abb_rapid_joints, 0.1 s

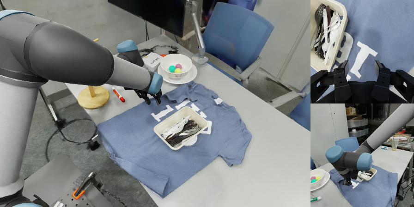R joints -166 -49 95 -135 -115 178, 626 189 89, 10 -40 -91, -26 87 -41, 50. Camera 104 -292 874, 49 44 -75, 67 -74 0
MoveAbsJ [-166.0,-49.0,94.5,-135.5,-114.5,177.8], vmax, fine, tool0;
g_MoveTo 49.5;

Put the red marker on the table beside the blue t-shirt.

MoveAbsJ [-165.4,-54.2,103.3,-150.8,-93.0,146.2], vmax, fine, tool0;
g_MoveTo 50.4;
